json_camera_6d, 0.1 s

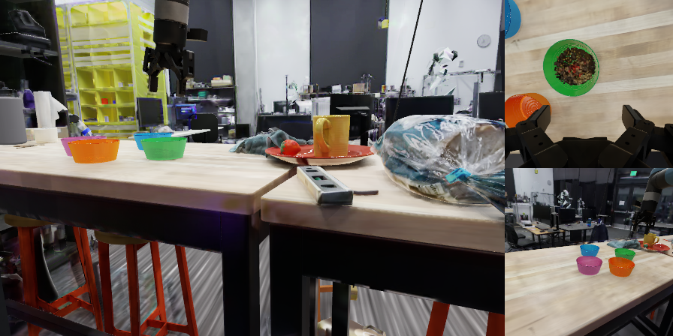R -207 -184 784, -13 96 23, 84 24 -49, 85. Camera 131, -1 -98 -19
{"arm": {"position": [-0.207, -0.184, 0.784], "rotation": [0.532, -0.129, 0.837, 0.836, 0.236, -0.495], "gripper": 0.085}}

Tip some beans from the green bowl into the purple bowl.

{"arm": {"position": [-0.181, -0.122, 0.826], "rotation": [0.363, -0.160, 0.918, 0.911, 0.268, -0.313], "gripper": 0.085}}
